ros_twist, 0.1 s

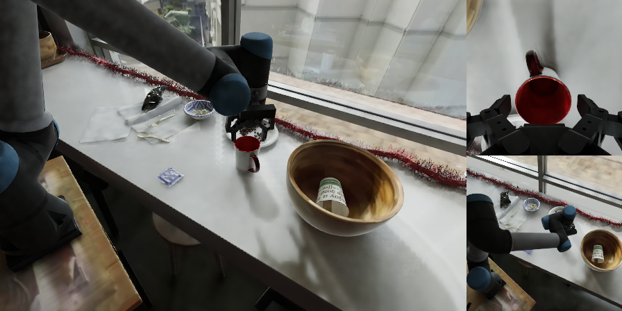R 576 -157 144, 2 2 -100, -82 57 -1, 85. Camera 145 -541 589, 51 54 -67, 74 -67 2

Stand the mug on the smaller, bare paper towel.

twist: {linear: {x: -0.009, y: 0.012, z: -0.008}, angular: {x: 0.00, y: 0.00, z: 0.03}}
gripper: {position: 0.085}
